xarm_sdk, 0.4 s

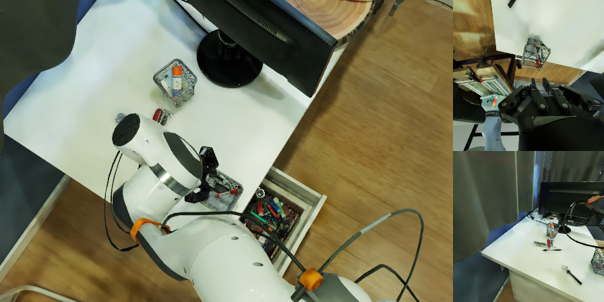R 330 367 233, -8 -47 -88, 99 -15 -1, 26. Camera 136 305 1376, 24 4 -97, 15 -99 -1
arm.set_servo_cartesian([329.9, 366.7, 232.7, -179.5, 28.7, 81.7])
arm.set_gripper_position(256)

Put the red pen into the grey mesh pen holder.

arm.set_servo_cartesian([332.8, 362.2, 238.2, -180.2, 31.2, 81.8])
arm.set_gripper_position(252)
